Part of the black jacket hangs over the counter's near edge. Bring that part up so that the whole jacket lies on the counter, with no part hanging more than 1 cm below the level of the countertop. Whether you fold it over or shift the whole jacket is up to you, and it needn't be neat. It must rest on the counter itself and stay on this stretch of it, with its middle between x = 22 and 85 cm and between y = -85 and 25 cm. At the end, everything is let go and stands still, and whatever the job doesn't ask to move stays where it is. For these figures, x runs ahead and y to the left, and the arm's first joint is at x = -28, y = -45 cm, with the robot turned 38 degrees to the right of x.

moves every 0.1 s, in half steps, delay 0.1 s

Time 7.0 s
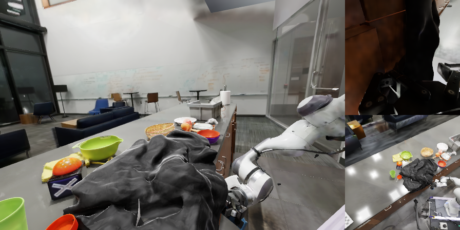C512 R529611350424463446557501418088e658545386

R498498495
hold
hold
hold
hold
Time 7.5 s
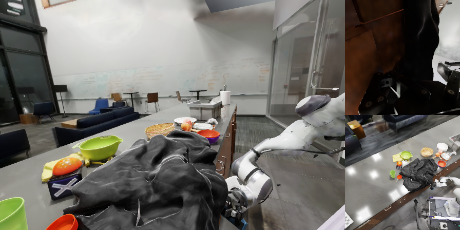C512 R528610350425461447558499419088e657545387

hold
hold
hold
hold
hold
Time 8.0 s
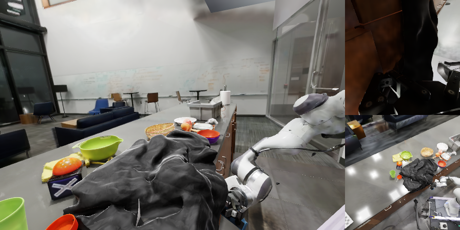C512 R529611349425463445559499419088e655543388

hold
hold
R500498500
R500496496
R497494485498502499500
R493490476e523514488
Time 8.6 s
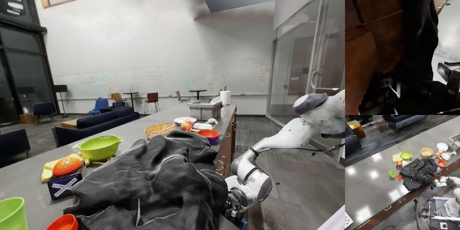C512 R528611350425462446559499419087e655543388

R487490465e524520486
R481492460
R475492459
R471494461
R477496460500498500500
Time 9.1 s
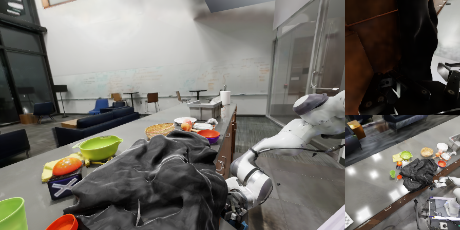C512 R526610345425463446559498419087e655544388

R480498457500492500500e508534486
R493500455500486500500e503526490
R503502454500480500500
R507502458501480498500
R510502462501478498500
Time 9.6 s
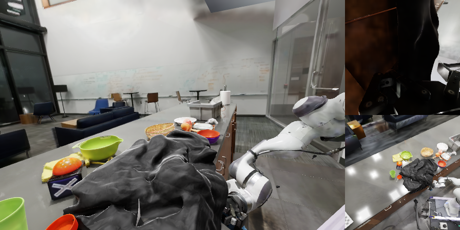C512 R524609340427462443562499421087e654546388

R510502469500480500500
R510502474498482499500
R510502478498484499460
R509502480498486499460
R511502481500488500460
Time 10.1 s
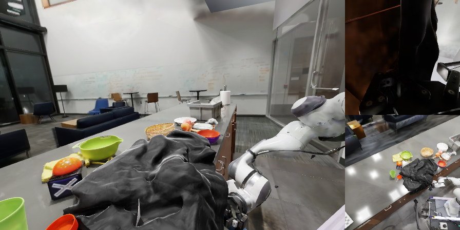C512 R525609338429462440565498424081e653546388

R509500480500488500460
R510500478500488500460
R508500482500490500460
R505500487500494500460
R500500491500498500460
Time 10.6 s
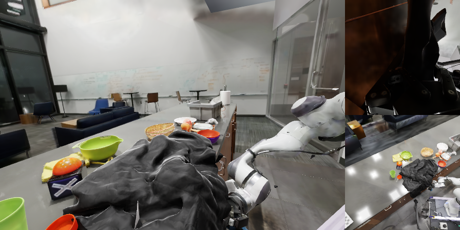C512 R526609336432463437569498427057e653546388

R498500495499500502460
R498500499499500502460
hold
hold
R498500504
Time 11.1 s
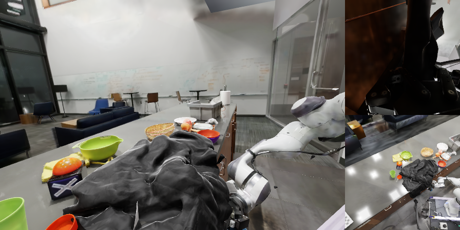C512 R526609335433463436570498428056e653547388

R497500505
R497500505
R499498506
R499498506
R499498506
R499498506
R499498506
R499500506
R500500504
R498500504
R498500504
R498500504
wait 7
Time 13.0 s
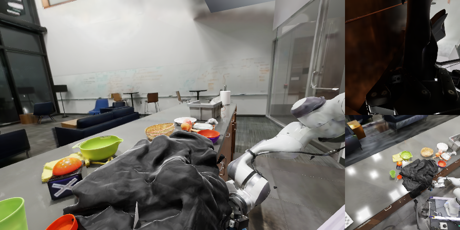C512 R526609336433463436570499428056e653547388

hold
hold
hold
hold
hold
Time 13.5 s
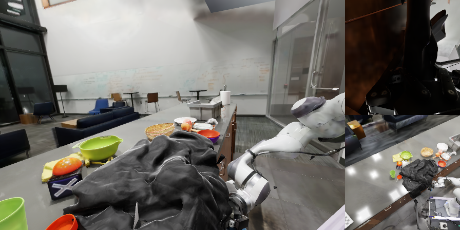C512 R526609336433462436569499428056e653547388

hold
hold
hold
hold
hold
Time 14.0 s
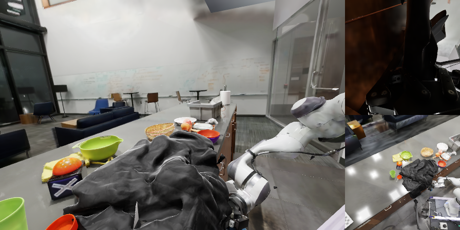C512 R526609336433462436569499428056e653547388

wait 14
R503496499497500494490
R504494497494500490490
R510486494486496476490
R516480491478494465490
R523468488472494451490
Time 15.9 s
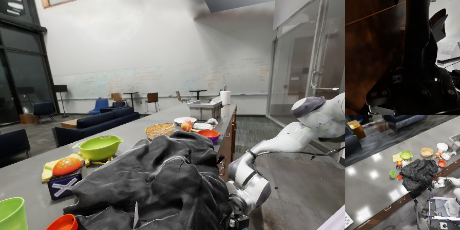C512 R526609335432462437570491429055e653546388

R528460483469494440490
R529450484469494432490
R530444482468496430490e523342513
R528440483469496428490e517332507
R529442481470494426490
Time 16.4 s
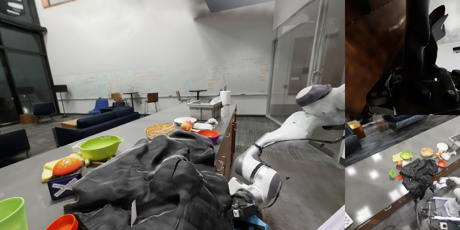C512 R528602334422471445562452438055e658532389

R532444479473492425490
R538446477473490425490
R540446474473488425490
R541448472472486427490
R537450470472484427460
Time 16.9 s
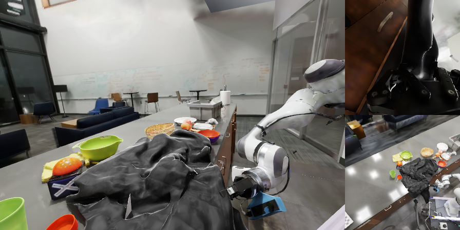C512 R526589336413490452534417455053e660508388

R534454471472482427460
R532458472471482425460
R530462471472482423490
R527466472472482423490
R524472472471482420490
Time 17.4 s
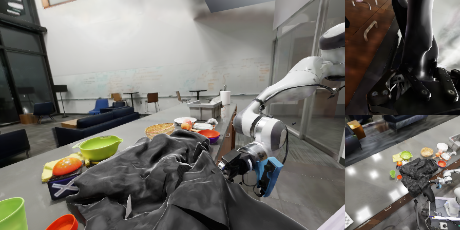C512 R524575338414508449501402482052e655482379

R519478478471482420490e399320353
R511480483471482420490e393340347
R503476490470484422490
R496474498470482422490
R489472508470482422490
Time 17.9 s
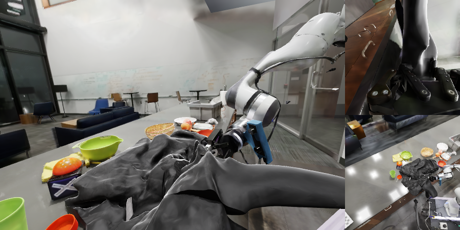C512 R518561340425526440460409511050e643457360

R481472514470484422490
R469470524470486422490
R457468529470486422490
R444470535469486424490
R437470540468488425490
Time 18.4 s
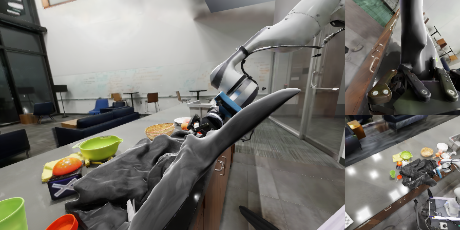C512 R510551345439536429429435528049e631451352

R430476548467490427490
R425480552464490428490
R422494555461492430490
R419506556458492431490
R422524555458494431490
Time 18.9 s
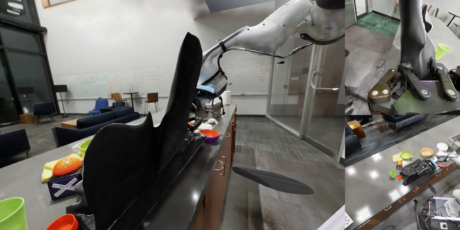C512 R493542355458539418409482537049e617462364

R424534551456494430490
R427546549459494429490
R431552546461494430490
R436558542463496430490
R439564540465496431490
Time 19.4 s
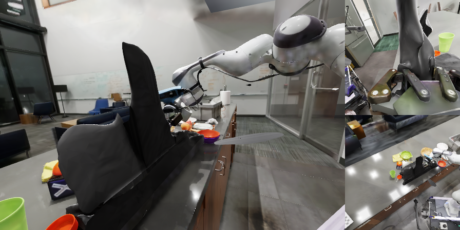C512 R481545363469527409411525537048e602481376

R451564535473496437490
R460562531478496444490
R474554522487494457490
R483546514496494466490
R493538508504492477490
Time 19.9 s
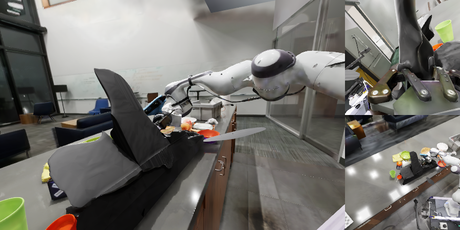C512 R473551369474513404424558529048e589503379

R499532502509492484490
R504528500511492488490
R506528497513492489490
R509528496515490490490
R510528494515490490490
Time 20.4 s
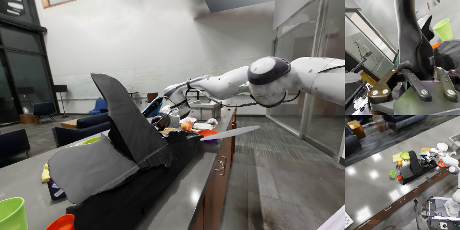C512 R471552370475511404427563527048e586508379

R507526495514492492490
R506524497510496494490
R507522499506498497490
R507520499
R506518501
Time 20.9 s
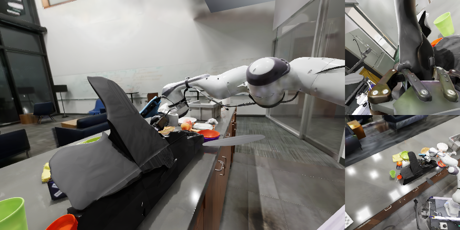C512 R471553369478516404428564527048e584509377

R506516501
R507516499
R507516499
R507514499
R505514498
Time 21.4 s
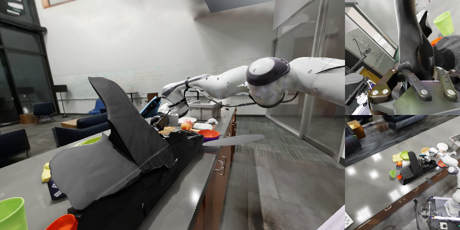C512 R471553369478517404429564527048e584509377

R505514498
R505514498
R505514498
R505514498
R505514498
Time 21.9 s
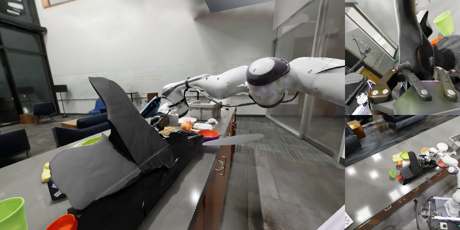C512 R471554369478517404429565527048e584509377

R505514498
R505514498
R505514498
R505514498
R505514498
R505514498
R505514498
R505514498
R505514498
R505514498
R504514497
R504514497
R504514497
R504514497
R503510499504498502540
R503508499504498502540
R501508503510508499540
R496498503515518497533
R494492499524530493524
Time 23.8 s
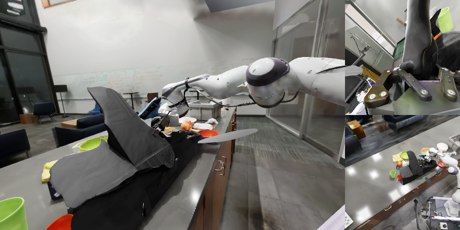C512 R472556370478520405430565530068e585507377

R502486492532536488516
R522482514529532489507
R540482536525528488500
R553482566522530489500
R553480586519532490500
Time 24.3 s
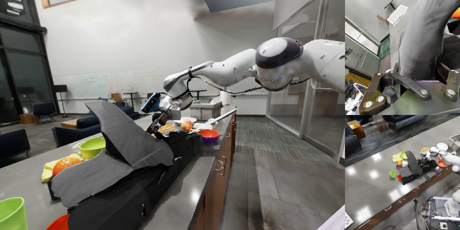C512 R470555377466538414439561551088e591492377

R549454584514528492500
R544430573507522495500
R534402542502514496500
R528382515499508497500
R522376494496506498500
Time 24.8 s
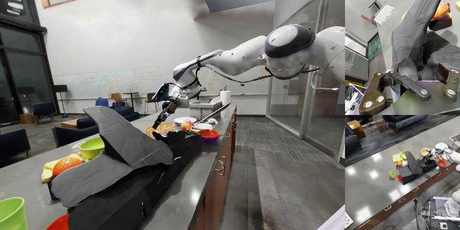C512 R478546394458548423448557564088e599483376

R514378483496504500500
R511402476493504501500
R509426475492504502500
R505454478489504503500
R503472479489504503500
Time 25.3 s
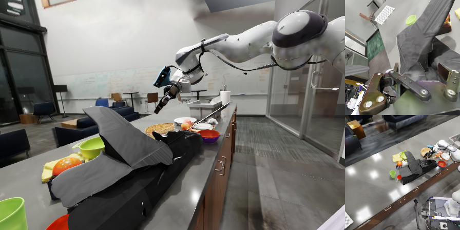C512 R481530395458551425449556566088e601476372

R503480479487504502500e510482490
R500482479487504502500
R500484479489504503500
R499484481492504502500
R501490482495504502500
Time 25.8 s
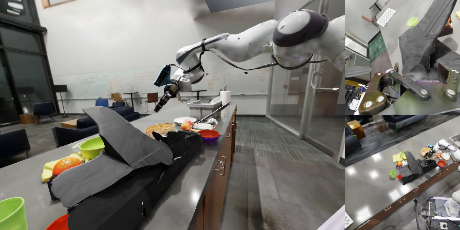C512 R481528395457548423449557564088e601475372

R503496486
R505500491
R504500497
hold
R499502506
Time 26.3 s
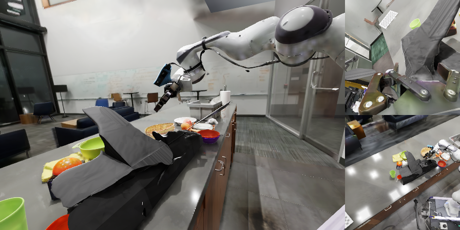C512 R482526392457546423450559563088e602473371

R497504505
R495502504
R495502502
R496500500
R496500500
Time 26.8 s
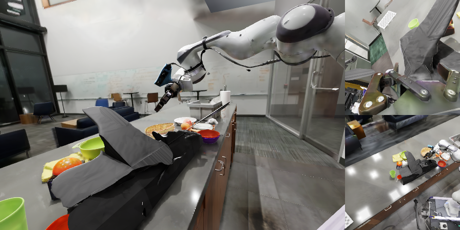C512 R482527393456547423451559564088e603473370

hold
hold
hold
hold
hold
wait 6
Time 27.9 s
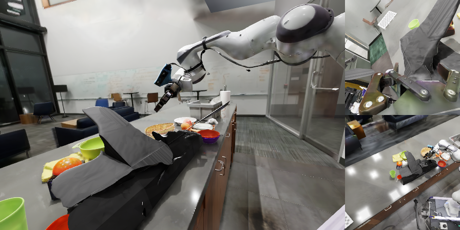C512 R481527392456547423450558564088e603473370

hold
hold
R499496502
R499496502
R499498502
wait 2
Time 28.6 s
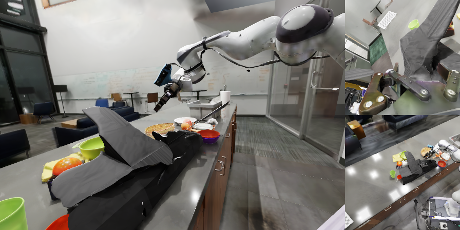C512 R481527393456546423450558564088e603473371

done
